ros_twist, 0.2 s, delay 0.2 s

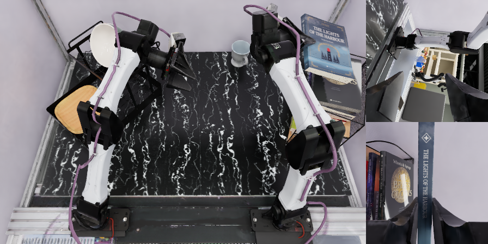R 446 -355 386, 56 -80 -20, -11 -31 94, 18. L 355 0 318, -23 -94 -24, -9 -23 97, 62. Camera -172 10 975, 50 1 -86, 1 -100 -1

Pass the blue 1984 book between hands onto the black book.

right_twist: {linear: {x: 0.005, y: -0.038, z: -0.016}, angular: {x: -0.01, y: 0.00, z: -0.12}}
right_gripper: {position: 0.000}
left_twist: {linear: {x: 0.000, y: 0.000, z: 0.000}, angular: {x: 0.00, y: 0.00, z: 0.00}}
left_gripper: {position: 0.062}
